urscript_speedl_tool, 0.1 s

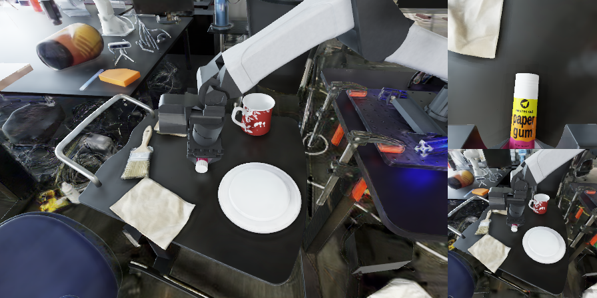R -59 422 383, -19 86 48, 98 16 10, 27. Camera 438, 0 70 71, 100 0 0

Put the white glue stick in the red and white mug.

speedl(in_tool([0.063, -0.031, -0.122, 0.13, -0.14, 0.15]), a=5)
rq_move(203)
